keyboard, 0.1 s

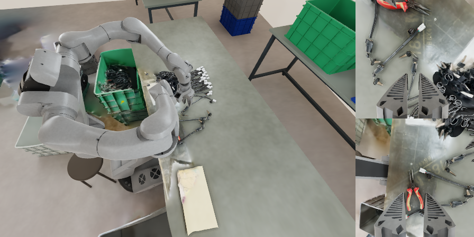R -40 884 450, 2 100 3, 92 -3 40, 65. L 74 884 650, 13 99 8, -79 5 60, 37. Camera 949, 1 86 51, 100 -1 0

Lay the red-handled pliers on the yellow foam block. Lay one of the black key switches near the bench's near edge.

R> f2 w1 q1 j1 L> d2 r1 i1 e1
